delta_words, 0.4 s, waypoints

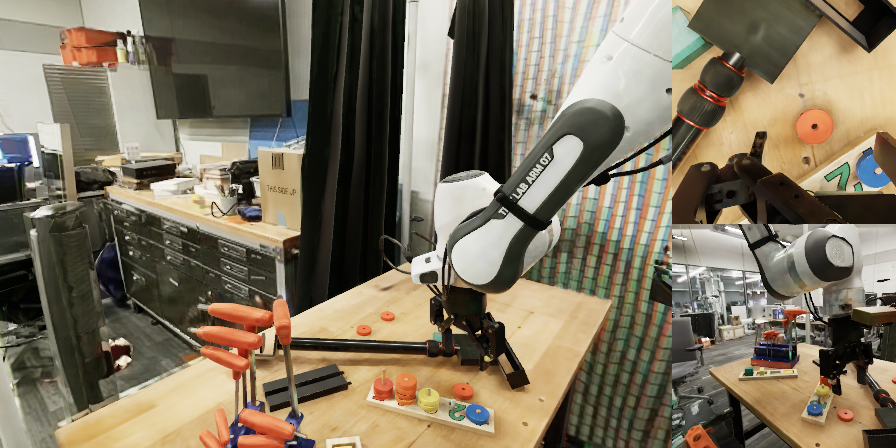R 236 422 610, 13 99 9, 55 0 -83, 74. Camera 497, 0 26 96, 100 1 0

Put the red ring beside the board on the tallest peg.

R left 2 down 61 near 9 tipnear 1 ccw 3 close 1
